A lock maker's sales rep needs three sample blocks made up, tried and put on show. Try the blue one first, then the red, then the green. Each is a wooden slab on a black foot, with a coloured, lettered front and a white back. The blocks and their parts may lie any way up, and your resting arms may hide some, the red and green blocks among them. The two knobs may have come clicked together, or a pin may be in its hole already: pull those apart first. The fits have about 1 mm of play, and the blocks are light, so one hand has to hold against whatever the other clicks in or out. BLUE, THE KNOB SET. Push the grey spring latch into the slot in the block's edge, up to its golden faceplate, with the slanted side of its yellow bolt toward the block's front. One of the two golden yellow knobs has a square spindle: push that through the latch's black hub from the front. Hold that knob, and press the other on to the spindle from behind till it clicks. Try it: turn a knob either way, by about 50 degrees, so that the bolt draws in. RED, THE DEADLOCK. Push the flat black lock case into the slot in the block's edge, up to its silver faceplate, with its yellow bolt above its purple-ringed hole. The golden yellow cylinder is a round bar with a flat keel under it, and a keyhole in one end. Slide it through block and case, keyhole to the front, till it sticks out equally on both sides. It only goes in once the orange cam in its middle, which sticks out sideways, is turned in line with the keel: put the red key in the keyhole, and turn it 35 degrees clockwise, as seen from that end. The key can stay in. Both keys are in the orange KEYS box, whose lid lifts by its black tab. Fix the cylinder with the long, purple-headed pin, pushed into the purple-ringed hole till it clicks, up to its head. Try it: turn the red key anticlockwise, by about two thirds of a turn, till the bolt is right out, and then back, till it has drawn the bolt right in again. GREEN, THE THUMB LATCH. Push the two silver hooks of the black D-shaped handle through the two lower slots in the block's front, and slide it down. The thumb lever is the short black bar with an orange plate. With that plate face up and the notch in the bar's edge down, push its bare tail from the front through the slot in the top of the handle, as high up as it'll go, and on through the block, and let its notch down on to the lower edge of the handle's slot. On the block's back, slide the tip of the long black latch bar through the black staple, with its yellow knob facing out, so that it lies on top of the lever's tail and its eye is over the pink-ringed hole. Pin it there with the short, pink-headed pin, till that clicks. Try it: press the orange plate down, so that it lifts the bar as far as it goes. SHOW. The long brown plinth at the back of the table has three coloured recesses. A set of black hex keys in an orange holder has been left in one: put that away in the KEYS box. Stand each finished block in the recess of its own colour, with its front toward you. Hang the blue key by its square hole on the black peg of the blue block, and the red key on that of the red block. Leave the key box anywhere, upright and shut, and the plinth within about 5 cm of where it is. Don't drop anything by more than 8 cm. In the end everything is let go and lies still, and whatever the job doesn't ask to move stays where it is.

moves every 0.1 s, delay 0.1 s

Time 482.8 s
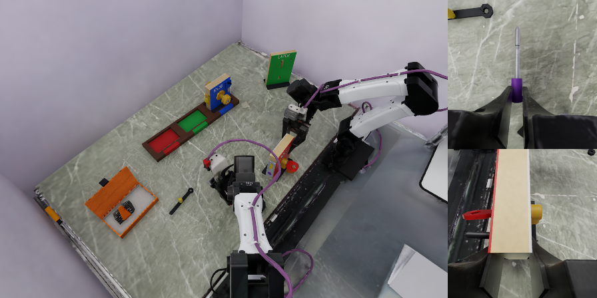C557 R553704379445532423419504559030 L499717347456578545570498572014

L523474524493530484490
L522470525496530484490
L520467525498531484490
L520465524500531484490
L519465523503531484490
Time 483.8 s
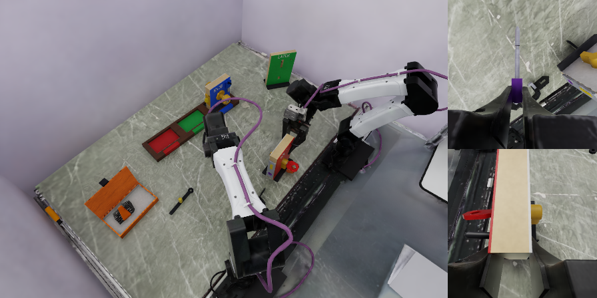C557 R553705379445532422419505559030 L507699364512587548593474524014

L519519482498531483490
L520519480499530481490
L521519479501528479490
L522519478502526477490
L521512482503521480490
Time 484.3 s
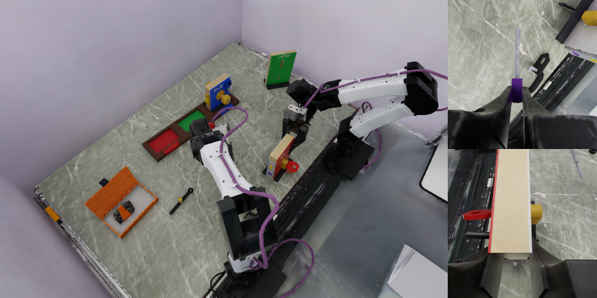C557 R553705379445532422419505559030 L510707358539585534591458499014

L521507485506518479490
L521503487508516479490
L520503487508514479490
L519503488508512478490
L519500489508510478490
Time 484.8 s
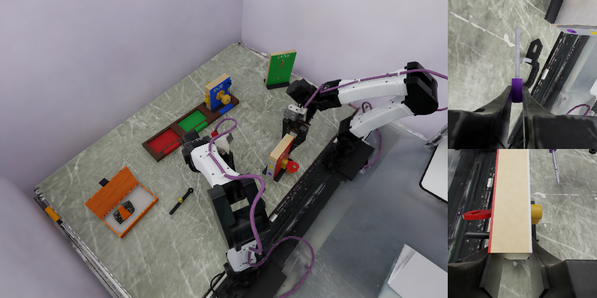C557 R553705379445532422419505559030 L513712354559576528581444483014

L519498490509509478490
L518496492508507481490
L518494493511505478490
L518493493513504475490
L517493494512502475490
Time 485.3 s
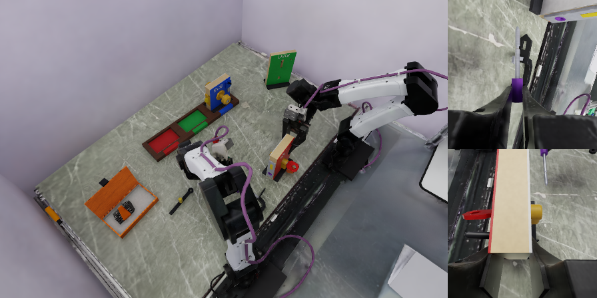C557 R553705379445532422419505559030 L516714351572564526569433472014

L516491496511501478490
L515489499510500484490
L513487500508500487490
L511488500505499489490
L509489500504499490490
